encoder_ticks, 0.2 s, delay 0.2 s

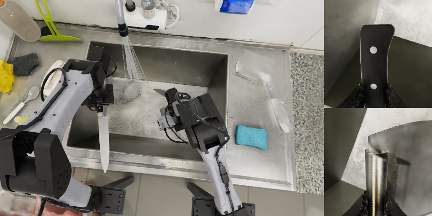R joints 27 155 83 -24 2 -87, 332 -61 162, -7 -8 -99, 91 40 -10, 16. L joints -2 107 75 -61 -11 -16, 325 244 442, -4 19 -98, 23 -95 -19, 23. Camera 142 0 1153, 25 3 -97, 11 -99 0
2356,3813,2996,1778,2067,1055,16,2029,3260,2905,1350,1924,1869,23

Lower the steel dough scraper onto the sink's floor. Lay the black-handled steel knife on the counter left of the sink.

2396,4066,3207,1875,2042,1032,0,2103,2964,2841,1119,1959,1475,0
